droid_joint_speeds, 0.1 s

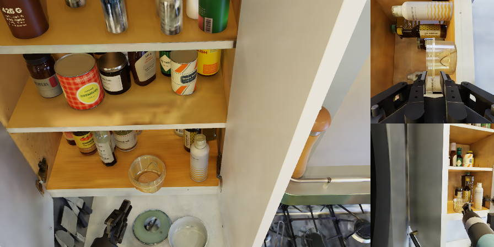R joints -165 -91 133 -222 -136 90, 451 77 612, 86 -52 0, 0 0 -100, 22. Camera -7 -17 1478, 64 -12 -75, -20 -98 -2

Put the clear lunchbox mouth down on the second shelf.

[-0.26, 0.06, -0.06, 0.00, 0.29, 0.00, 0.74]
